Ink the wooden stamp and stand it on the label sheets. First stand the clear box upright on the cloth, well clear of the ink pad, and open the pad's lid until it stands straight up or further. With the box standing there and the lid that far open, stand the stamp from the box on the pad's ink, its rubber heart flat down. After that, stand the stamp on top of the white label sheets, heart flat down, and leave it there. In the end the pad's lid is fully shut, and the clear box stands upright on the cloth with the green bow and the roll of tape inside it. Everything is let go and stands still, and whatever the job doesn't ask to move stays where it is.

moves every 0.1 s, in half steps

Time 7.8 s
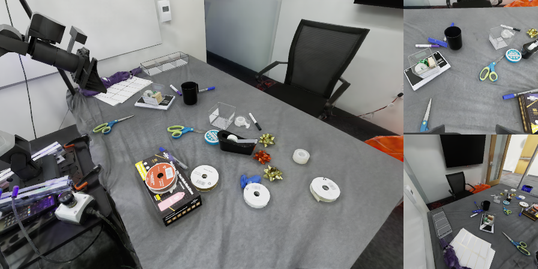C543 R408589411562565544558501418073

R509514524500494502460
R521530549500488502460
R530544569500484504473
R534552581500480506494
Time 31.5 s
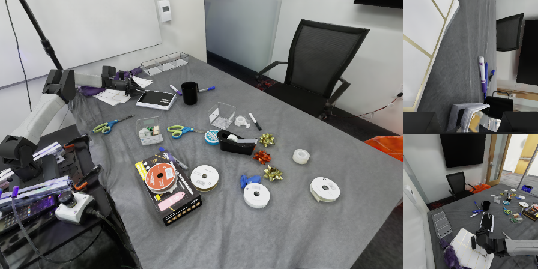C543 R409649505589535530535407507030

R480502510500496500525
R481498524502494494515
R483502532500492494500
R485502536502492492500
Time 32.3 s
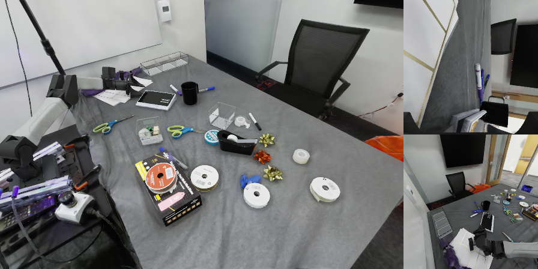C543 R409649509590530533529405506050

R509484524506492490500
R507488522504492492500
R506488516504494494500
R508490512504494496500
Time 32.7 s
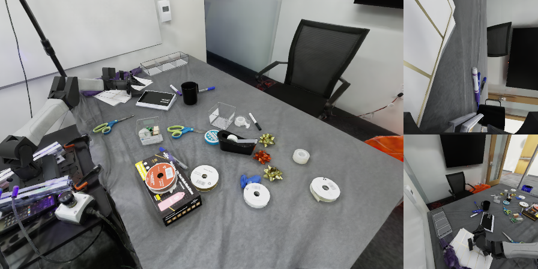C543 R409649511590527535526404506050

R508490510504496498500
R506492510
R506494508
R506496506
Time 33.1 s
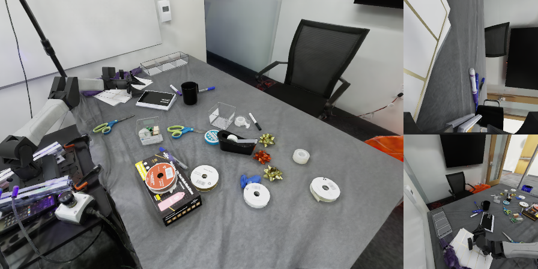C543 R410647512590525535525403504050

R504500506
R504500506
R502498506
R500498504
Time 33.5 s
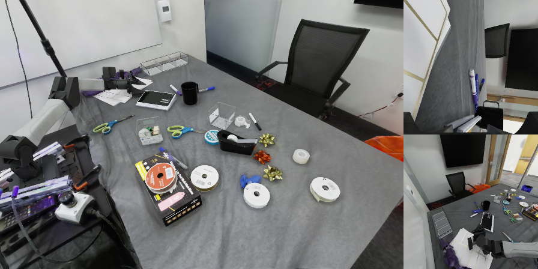C543 R410647512590525536525403505050

hold
hold
hold
hold
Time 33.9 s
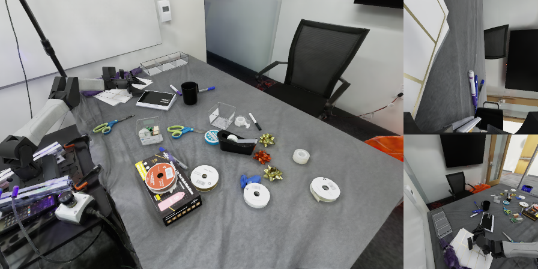C543 R410647513590525537525403504050

hold
R506502494
R512502492
R518500490498504500500
R518490492
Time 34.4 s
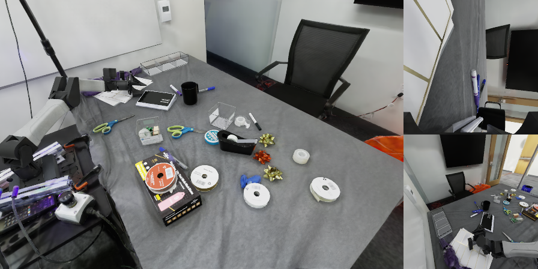C543 R411649512590525537525403505049

R522488491
R522492489
R522492489500504500500
R520492488
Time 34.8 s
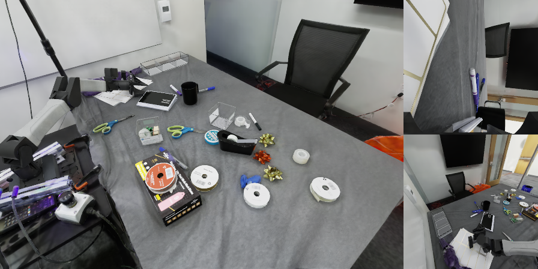C543 R413649511590525536525403504049

R516490490
R512490492
R508490494
R506490494
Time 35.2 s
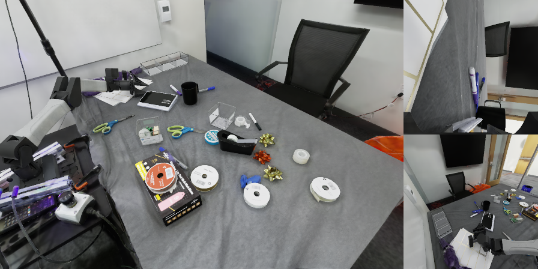C543 R414649511590525535525403504049

R506490494
R506490494
R506488496
R506486496
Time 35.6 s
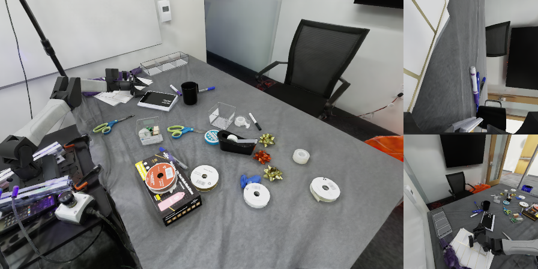C543 R414649510590525535525403504049

R506488498
R504488498
R500488500
R498488502
